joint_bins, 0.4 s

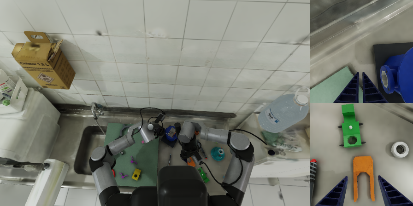R joints -94 -53 88 -101 -108 90 131, 253 -170 42, -44 -21 -87, -44 90 0, 57. L joints -64 42 -50 -98 56 69 60, 475 10 46, 41 -38 -83, -60 -80 7, 9. Camera 58 50 1170, 48 0 -88, -2 -100 -1

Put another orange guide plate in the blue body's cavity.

134 128 132 123 134 121 130 142 128 128 128 128 128 128 128 21
